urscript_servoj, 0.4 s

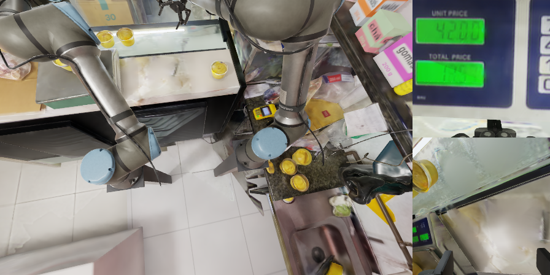R joints -65 -124 -73 -65 125 50, 666 25 201, -12 55 -83, -42 -79 -46, 87. L joints -67 -149 -43 -105 98 198, 695 500 17, -49 -3 -87, -6 100 -1, 0. Camera -113 -3 746, 29 -12 -95, -15 -99 7
servoj([-1.1266, -2.1637, -1.2682, -1.1400, 2.1745, 0.8755]) # right
rq_move(1) # right
servoj([-1.1659, -2.6063, -0.7571, -1.8250, 1.7151, 3.4478]) # left
rq_move(255) # left

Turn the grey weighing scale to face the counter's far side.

rq_move(0) # right
servoj([-1.1631, -2.5874, -0.7845, -1.8177, 1.7184, 3.4491]) # left
